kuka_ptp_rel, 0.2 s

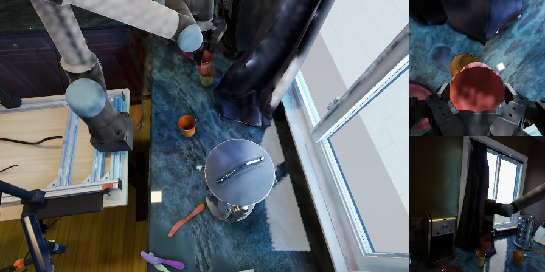R joints -164 -83 120 -127 -90 46, 409 260 198, 0 0 -100, -50 -87 0, 74. Camera 365 -475 892, 3 45 -89, 100 -7 -1

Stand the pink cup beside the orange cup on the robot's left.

PTP_REL {A1 -1.08, A2 -0.40, A3 1.65, A4 -1.26, A5 0.00, A6 -1.08}
GRIP(42.6)
